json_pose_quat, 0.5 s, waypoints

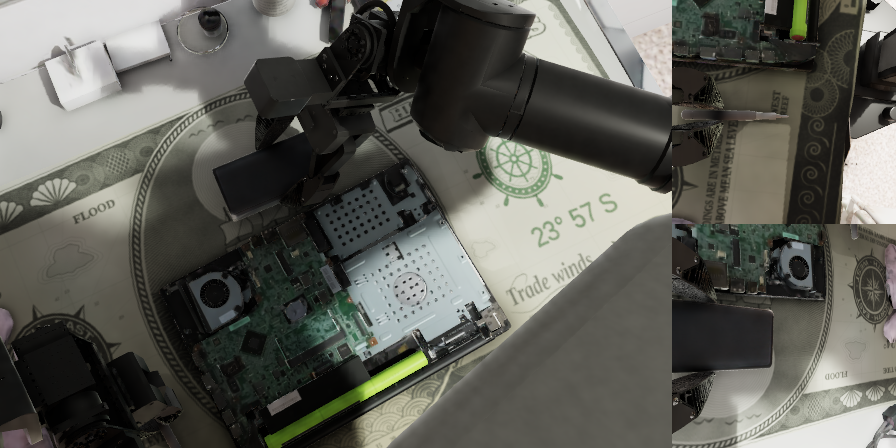R 444 22 40, -1 57 -82, 100 0 0, 67. L 235 249 33, -16 -2 -99, -14 99 0, 10. Camera 162 67 870, 23 -10 -97, -41 -91 0
{"right": {"position": [0.444, 0.022, 0.040], "rotation": [0.215, -0.673, -0.675, -0.211], "gripper": 0.067}, "left": {"position": [0.235, 0.249, 0.033], "rotation": [0.082, 0.070, -0.994, 0.006], "gripper": 0.010}}

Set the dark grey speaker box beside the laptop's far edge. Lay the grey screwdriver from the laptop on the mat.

{"right": {"position": [0.446, 0.028, 0.016], "rotation": [0.214, -0.666, -0.683, -0.210], "gripper": 0.080}, "left": {"position": [0.234, 0.249, 0.015], "rotation": [0.087, 0.040, -0.995, 0.002], "gripper": 0.026}}
